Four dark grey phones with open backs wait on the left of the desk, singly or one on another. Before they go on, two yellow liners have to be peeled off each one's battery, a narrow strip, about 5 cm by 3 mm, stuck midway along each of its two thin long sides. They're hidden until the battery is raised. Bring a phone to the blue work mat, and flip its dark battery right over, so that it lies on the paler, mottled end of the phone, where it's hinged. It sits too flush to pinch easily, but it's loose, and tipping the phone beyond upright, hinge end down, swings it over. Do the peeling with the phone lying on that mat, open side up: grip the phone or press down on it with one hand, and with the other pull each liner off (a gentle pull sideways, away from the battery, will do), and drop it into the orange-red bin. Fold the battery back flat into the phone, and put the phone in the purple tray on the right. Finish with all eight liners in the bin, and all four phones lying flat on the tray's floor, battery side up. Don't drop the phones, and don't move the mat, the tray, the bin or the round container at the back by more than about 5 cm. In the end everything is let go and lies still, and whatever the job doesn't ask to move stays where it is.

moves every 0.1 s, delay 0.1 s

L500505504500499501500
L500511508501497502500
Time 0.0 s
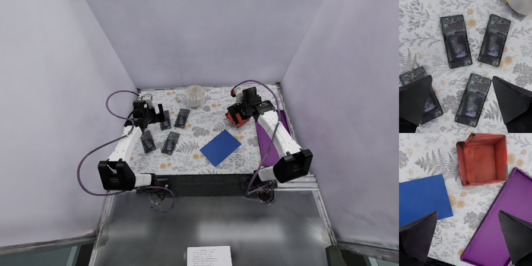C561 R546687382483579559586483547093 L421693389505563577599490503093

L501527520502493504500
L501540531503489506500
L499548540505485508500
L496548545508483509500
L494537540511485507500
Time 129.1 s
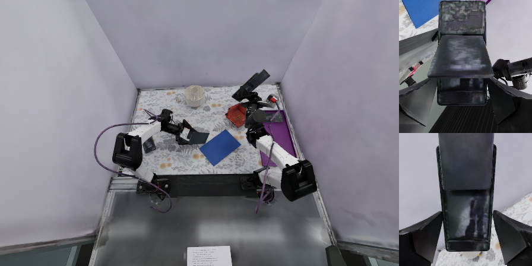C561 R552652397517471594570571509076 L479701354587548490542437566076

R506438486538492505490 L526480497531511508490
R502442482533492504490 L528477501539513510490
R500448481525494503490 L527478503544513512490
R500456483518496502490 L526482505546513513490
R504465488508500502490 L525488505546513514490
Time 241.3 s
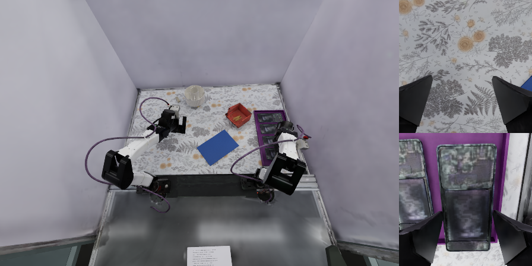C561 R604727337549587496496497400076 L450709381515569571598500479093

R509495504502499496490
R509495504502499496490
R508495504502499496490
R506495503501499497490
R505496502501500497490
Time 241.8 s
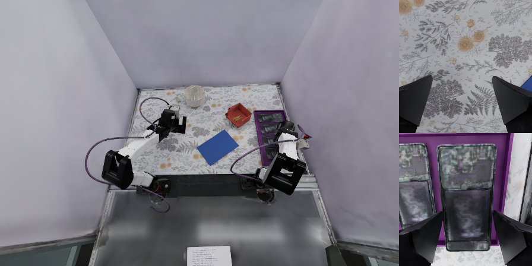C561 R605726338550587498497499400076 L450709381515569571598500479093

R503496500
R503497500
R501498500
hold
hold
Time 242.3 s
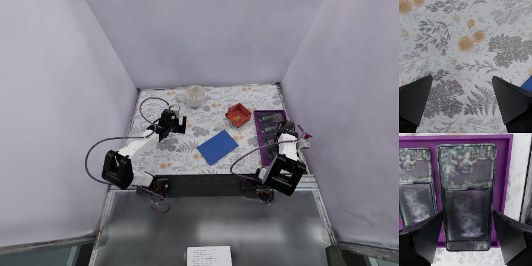C561 R606726338552585498497500400076 L450709381515569571598500479093

hold
R500501500
R500503500
R499507499
R499510499
R499515498
R499518497
R499518498
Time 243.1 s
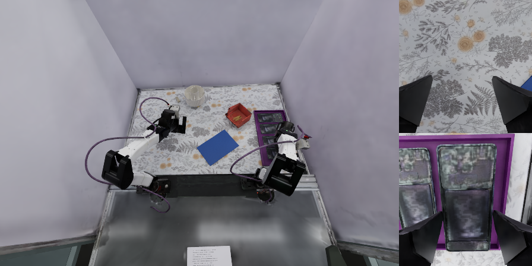C561 R606727338552585499497500400076 L450709381515569571598500479093

R499518499
R500516500
R500515500
R500514500
R500513499
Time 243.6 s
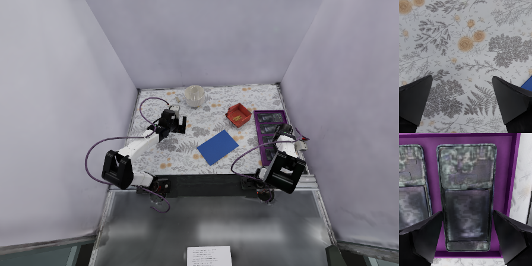C561 R606732337552585499497500400076 L450709381515569571598500479093

R499512499499500501514
R499510499499500501512
R499508498499500501511
R498507497
R496507495
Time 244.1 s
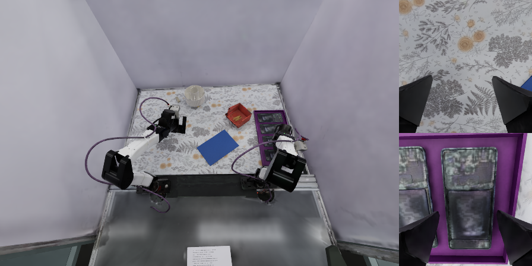C561 R607734339553584500497502400088 L450709381515569571598500479093

R496507494498500502500
R495506494498500502500
R496505495498500502500
R497498497
R497492497
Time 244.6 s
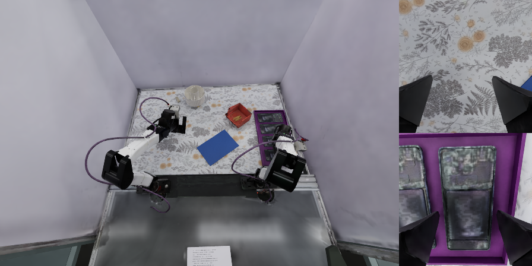C561 R607734338553585499497501400088 L450709381515569571598500479093

R496483497
R497475499
R495463498
R491457495
R484449485
R477445477498500502500
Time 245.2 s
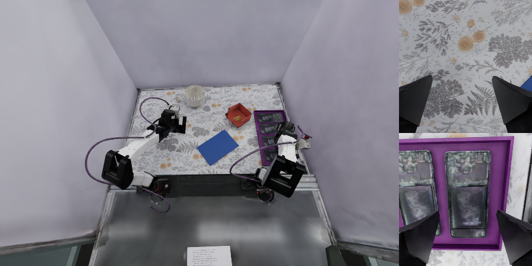C561 R606724338554584501497503400088 L450709381515569571598500479093

R475450474497500503500
R475458474495501503500
R481476477494501504500
R486487484495501503500
R491496489496501503500
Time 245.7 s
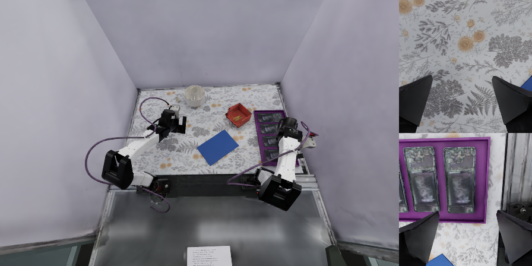C561 R601707332554584502498504400088 L450709381515569571598500479093

R493496494
R495495498
R496495500
R496495501
R497495501
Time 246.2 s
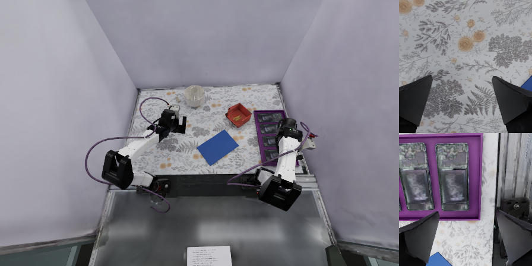C561 R599707330553585499497501400088 L450709381515569571598500479093

R498497501
hold
hold
hold
hold
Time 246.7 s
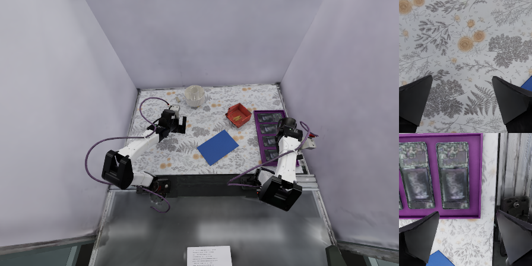C561 R599706330553585499497501400088 L450709381515569571598500479093

hold
hold
hold
hold
hold
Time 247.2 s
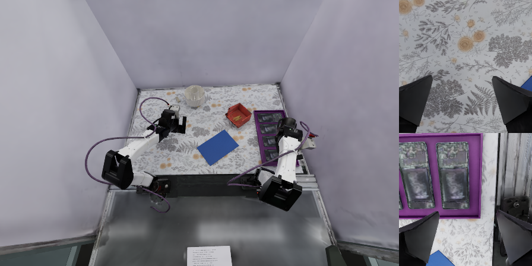C561 R599706330553585499497501400088 L450709381515569571598500479093

hold
hold
hold
hold
hold
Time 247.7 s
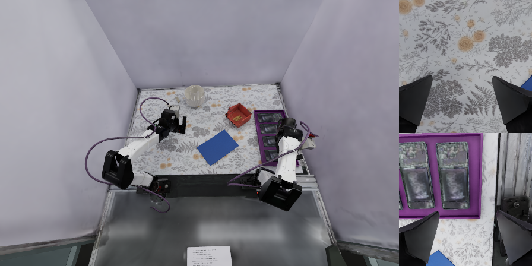C561 R599706330553585499497501400088 L450709381515569571598500479093

done
